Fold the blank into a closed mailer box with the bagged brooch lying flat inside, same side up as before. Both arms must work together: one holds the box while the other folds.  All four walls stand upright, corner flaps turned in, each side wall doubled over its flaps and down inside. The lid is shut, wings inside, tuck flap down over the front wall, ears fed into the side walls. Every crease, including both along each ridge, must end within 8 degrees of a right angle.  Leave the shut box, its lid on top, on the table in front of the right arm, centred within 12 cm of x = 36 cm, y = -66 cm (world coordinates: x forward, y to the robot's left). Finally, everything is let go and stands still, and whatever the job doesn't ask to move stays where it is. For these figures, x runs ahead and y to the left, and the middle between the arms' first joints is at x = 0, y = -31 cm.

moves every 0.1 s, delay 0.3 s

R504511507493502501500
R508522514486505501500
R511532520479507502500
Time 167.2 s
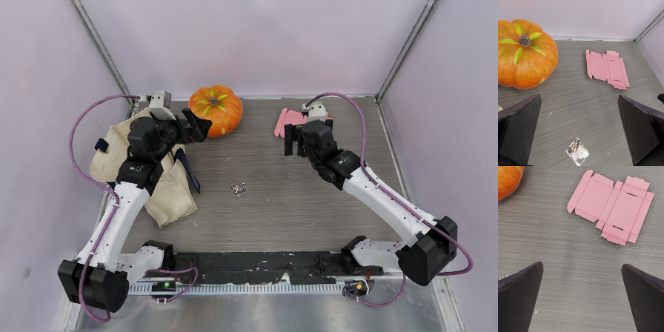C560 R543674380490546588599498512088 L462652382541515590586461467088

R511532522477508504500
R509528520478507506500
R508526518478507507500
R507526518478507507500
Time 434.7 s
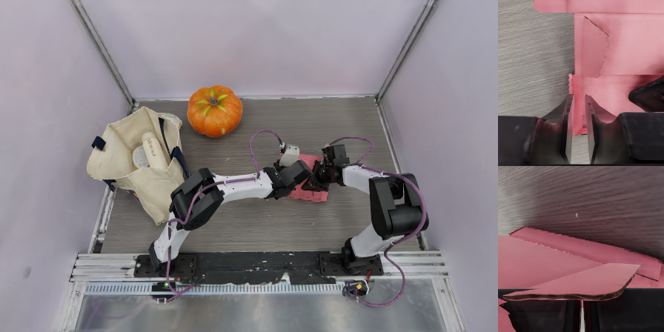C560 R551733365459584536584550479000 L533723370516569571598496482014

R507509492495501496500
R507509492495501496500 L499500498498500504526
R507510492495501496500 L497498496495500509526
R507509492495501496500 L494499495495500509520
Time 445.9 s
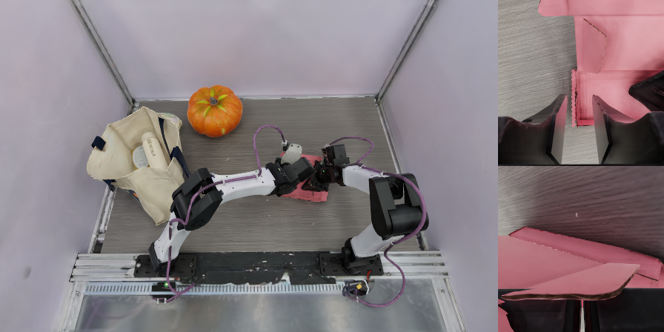C560 R551733365459584536584550479000 L532720369512572568598501482030

R507509492495501496500 L500504500
R507509492495501496500 L500504500
R507509492495501496500 L500504500
R507509492495501496500 L500504500
R507509492495501496500 L500504500
R507509492495501496500 L500504500
R507509492495501496500 L500504500
R507510492495501496500 L500504500
R507509492495501496500 L500504499
R507509492495501496500 L500503499
R507509492495501496500 L500504500
R507509492495501496500 L500503500
R507509492495501496500 L500491510495496503520
R507509492495501496500 L499479520490492506520
R507509492495501496500 L503483522491488508515
R507509492495501496500 L496494515492486510500
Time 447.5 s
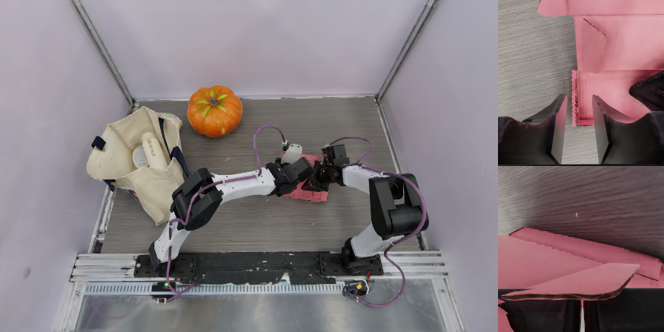C560 R551733365459584536584550479000 L532720369512572568598501482033

R508509492495501496500 L485513504492486513500
R507509492495501496500 L480522498493490514500
R507509492495501496500 L480518499495493511500
R507509492495501496500 L483509502497495507500
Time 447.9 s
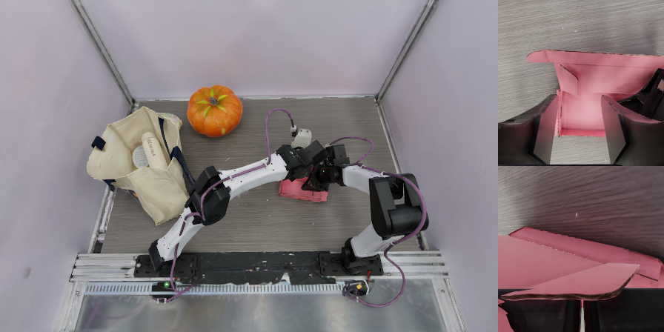C560 R551733365459584536584550479000 L540713376507574567599501489050

R507509492495501496500 L489500505500496503500
R507509492495501496500 L493498508501496501500
R507509492495501496500 L491500508500496502500
R507509492495501496500 L492502509500496502500
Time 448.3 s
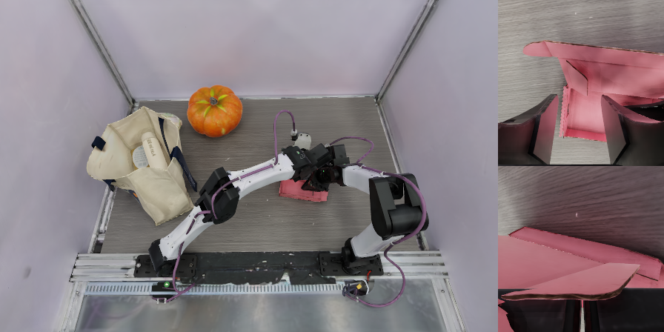C560 R551733365459584536584550479000 L537719375497578563599510493050

R507509492495501496500 L491502509500496502500
R507509492495501496500 L489503508500496502500
R507509492495501496500 L489501506500497502500
R507509492495501496500 L489500506500497502500
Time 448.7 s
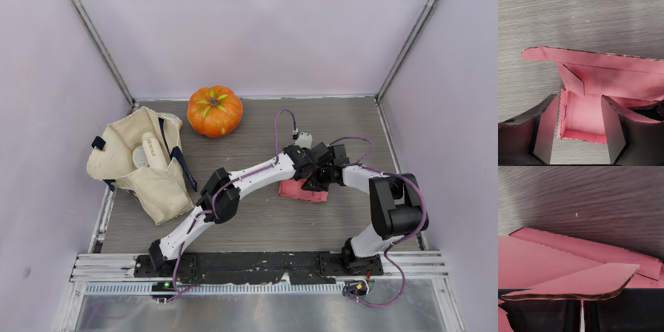C560 R551733365459584536584550479000 L538719376497577563599509494050

R507509492495501496500 L490501505500497502500
R507509492495501496500 L490501505500497502500
R508509492495501496500 L490501505500497502500
R507509492495501496500 L492501503500498502500
R507509492495501496500 L495501501
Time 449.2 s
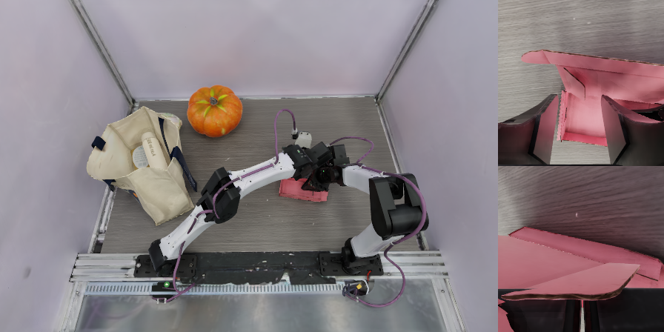C560 R551733365459584536584550479000 L538719377496577563599509494050

R507509492495501496500 L498501498
R507509492495501496500 L500501498
R507509492495501496500 L500501498
R507509492495501496500 L501500498
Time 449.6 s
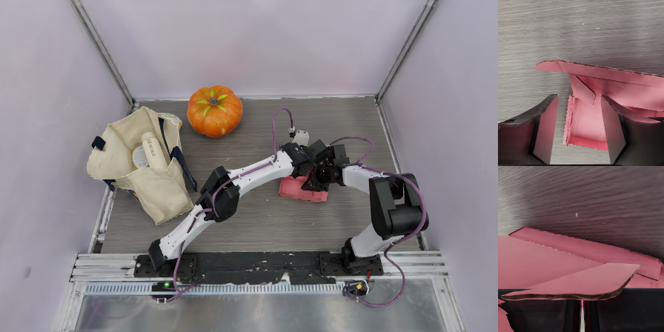C560 R551733365459584536584550479000 L536719379494577563599511497050

R507509492495501496500 L501500498
R507509492495501496500 L501500498
R507509492495501496500
R507509492495501496500
R507509492495501496500
R508510492495501496500
R507509492495501496500 L498500500
R507509492495501496500 L496500502
R507509492495501496500 L494500502
R507509492495501496500 L497495503
R508509492495501496500 L499490505502500497500
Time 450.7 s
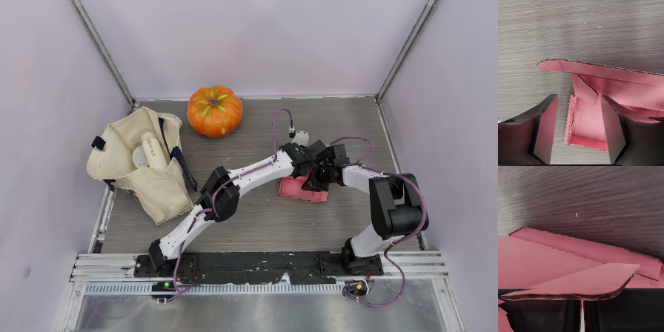C560 R551733365459584536584550479000 L534720378492578562599513497050

R507509492495501496500 L500484506503500495500
R507509492495501496500 L500480506503500494500
R507509492495501496500 L499479505503500494500
R507509492495501496500 L500475506503501493500
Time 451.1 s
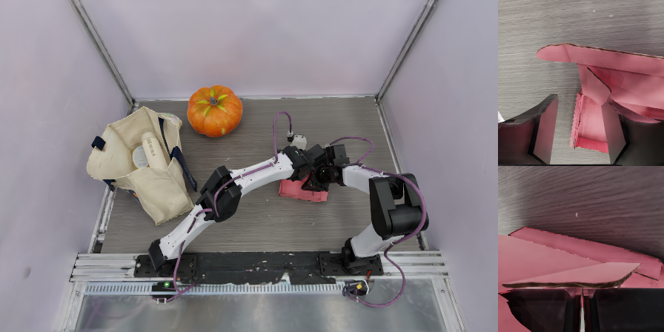C560 R551733365459584536584550479000 L532724377489579561599516496050

R507509492495501496500 L500473507504501492500
R507509492495501496500 L500474507503503491500
R507509492495501496500 L500474508503505490500
R507509492495501496500 L501476509502506490500
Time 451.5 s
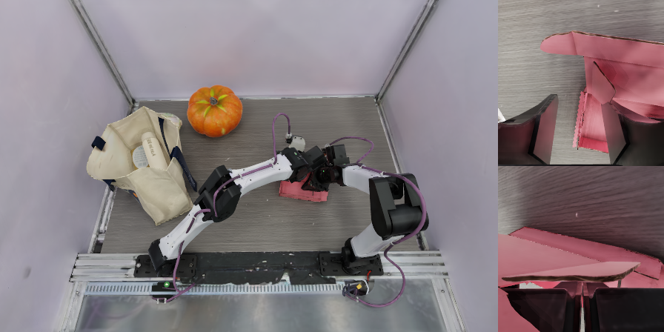C560 R551733365459584536584550479000 L531725376489579561599517496050

R507509492495501496500 L503477510502507489500
R507509492495501496500 L505478510502507489500
R507509492495501496500 L506479508501506489500
R507509492495501496500 L508479507501505490500
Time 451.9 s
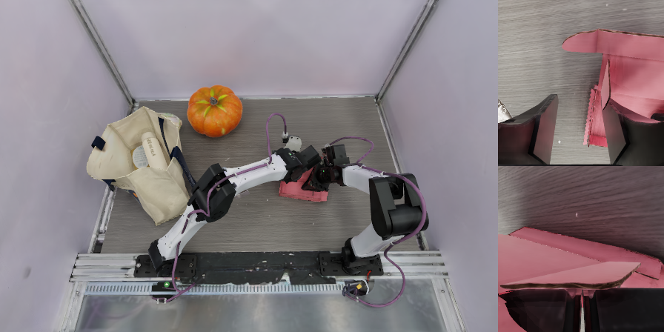C560 R551733365459584536584550479000 L528724376491579561599515494050

R507509492495501496500 L509479507502504491500
R507509492495501496500 L509480506502503492500
R508509492495501496500 L508480505501503492500
R507509492495501496500 L508480505501503492500
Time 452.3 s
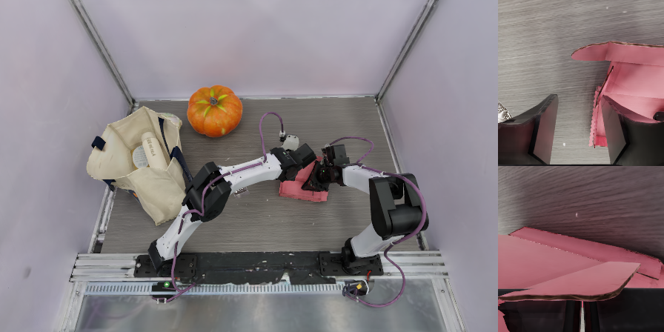C560 R551733365459584536584550479000 L527723376496579561599512491050

R507509492495501496500 L507481505501502493500
R507509492495501496500 L505486504501501495500
R507509492495501496500 L503495502
R507509492495501496500 L502502500
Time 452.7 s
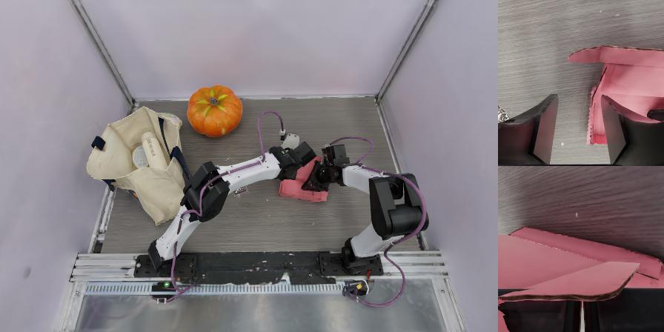C560 R551733365459584536584550479000 L528721377500579562599508489050

R507509492495501496500 L501504500
R507509492495501496500 L500504500
R508509492495501496500 L500504500
R507509492495501496500 L500503501
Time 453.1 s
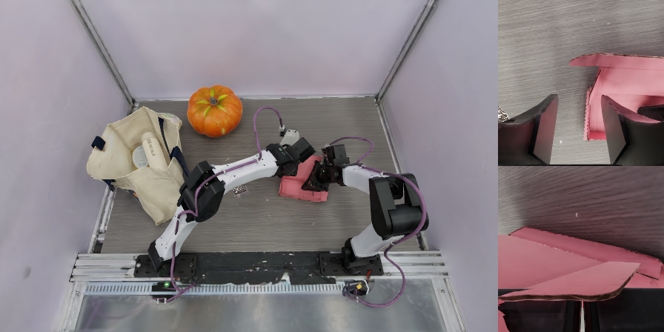C560 R551733365459584536584550479000 L529717378504578562599505488050

R507509492495501496500 L500503501
R507509492495501496500 L500503501
R507509492495501496500 L500503501
R507509492495501496500 L500503500
R508509492495501496500 L500503501
R507509492495501496500 L500503500
R507509492495501496500 L500503500
R507509492495501496500 L499504500
R508509492495501496500 L498504499
R507509492495501496500 L498503499
R507509492495501496500 L498501499
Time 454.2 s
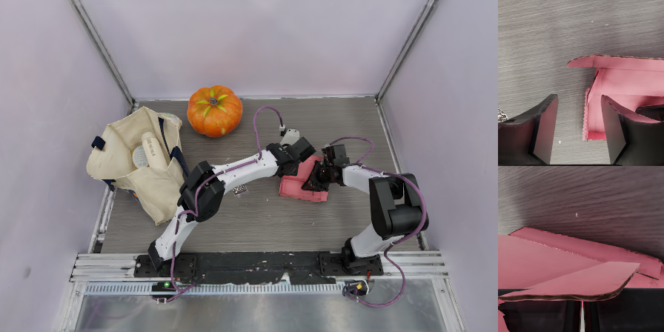C560 R551733365459584536584550479000 L529717378504578562599504488050

R507509492495501496500 L498501499
R507509492495501496500
R507509492495501496500 L502501500500501500500
R507509492495501496500 L505501501
R507509492495501496500 L508502501500502499500
R507509492495501496500 L510502501500503498500
R507509492495501496500 L512500500500504497500
R508509492495501496500 L514499499500506496500
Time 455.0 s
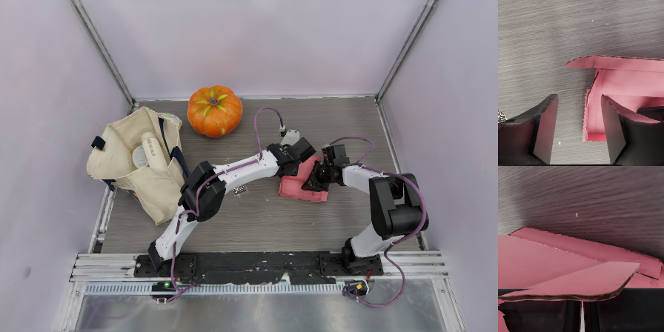C560 R551733365459584536584550479000 L530718378504578562599505488050

R508509492495501496500 L515498499500506496500
R507509492495501496500 L514498500500505496500
R507509492495501496500 L512498499500504496500
R507509492495501496500 L511498499500503496500
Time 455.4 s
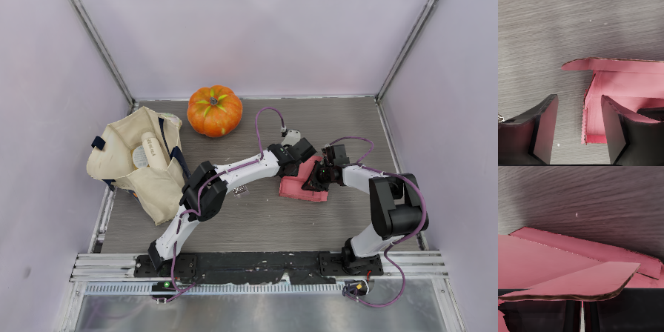C560 R551733365459584536584550479000 L531719378505579562599505486050

R507509492495501496500 L511498500501503496500
R507509492495501496500 L511498500501503497500
R507509492495501496500 L509498500501502497500
R507509492495501496500 L506499499
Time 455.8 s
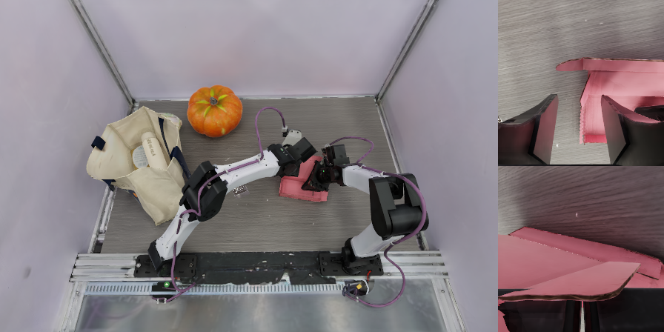C560 R551733365459584536584550479000 L531719378506579561599504485050

R507509492495501496500 L504499499
R507509492495501496500 L502500499
R508509492495501496500
R507509492495501496500
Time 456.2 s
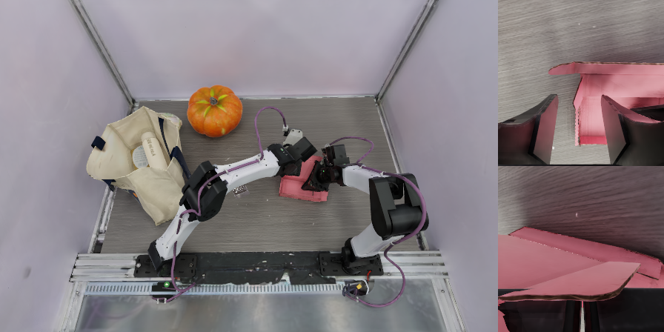C560 R551733365459584536584550479000 L533718379509578562599501484050

R507509492495501496500
R507509492495501496500 L499501500499500501475
R507509492495501496500 L499501500499500501475
R507509492495501496500 L500501500499500501481
R507509492495501496500
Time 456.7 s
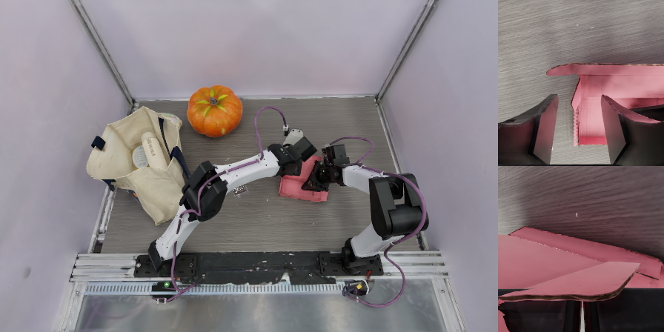C560 R551733365459584536584550479000 L533718379510578562599501484047

R508509492495501496500 L501500499
R507509492495501496500
R507509492495501496500 L501501498
R507509492495501496500 L501501498
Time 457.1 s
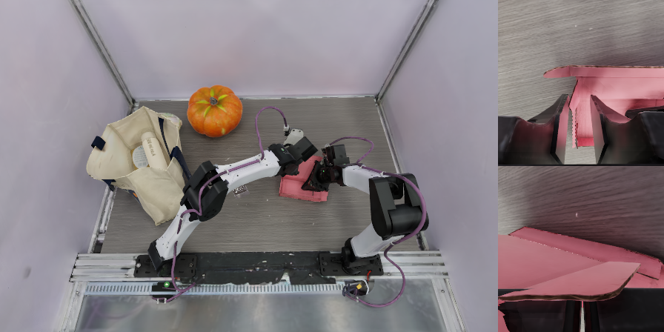C560 R551733365459584536584550479000 L534718379510578562599501484025

R508509492495501496500 L502501498
R507509492495501496500 L502501498
R507509492495501496500 L502501497
R507509492495501496500 L502501496
